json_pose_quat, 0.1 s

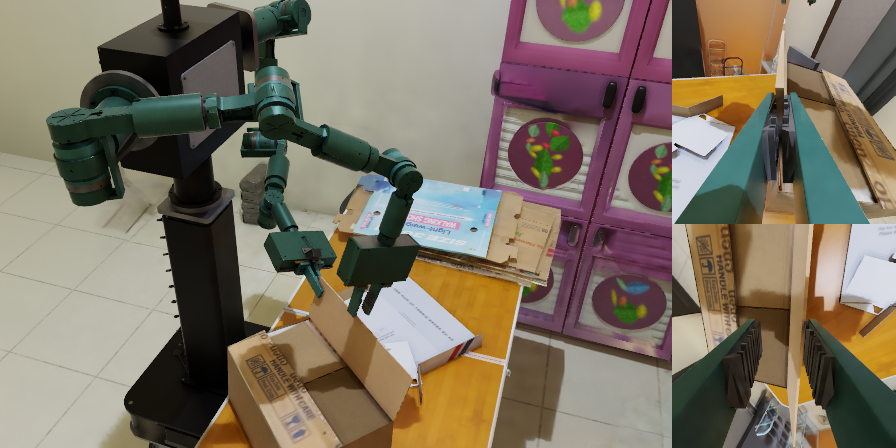R 478 -251 295, -23 -21 -95, 59 75 -31, 28. L 351 -151 227, 69 -67 -28, -60 -74 30, 4. Camera 789 -1239 1211, -29 77 -56, 94 35 0
{"right": {"position": [0.478, -0.251, 0.295], "rotation": [0.075, -0.329, -0.931, 0.138], "gripper": 0.028}, "left": {"position": [0.351, -0.151, 0.227], "rotation": [0.313, 0.780, -0.179, 0.512], "gripper": 0.004}}

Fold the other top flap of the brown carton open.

{"right": {"position": [0.449, -0.291, 0.290], "rotation": [0.076, -0.334, -0.927, 0.153], "gripper": 0.039}, "left": {"position": [0.352, -0.152, 0.226], "rotation": [0.313, 0.779, -0.180, 0.513], "gripper": 0.000}}
